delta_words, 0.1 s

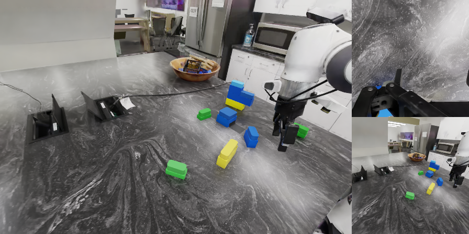R 357 382 412, 5 99 -15, -29 -13 -95, 88. Camera 464, 2 57 82, 100 -4 0

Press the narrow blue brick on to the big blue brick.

R left 21 up 2 away 38 tipaway 4 ccw 5 tipleft 1 open 1
